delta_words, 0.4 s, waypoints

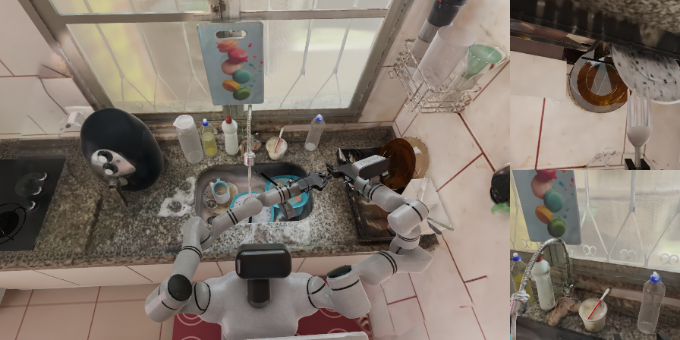R 286 807 526, -34 50 80, 92 0 39, 43. L 287 920 542, 92 2 40, -40 13 91, 8. Camera 1150, 0 85 53, 100 0 0

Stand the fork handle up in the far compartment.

R left 2 down 21 away 2 tipnear 1 tipright 1 open 1 L up 1 away 1 tipaway 13 tipleft 6 close 8
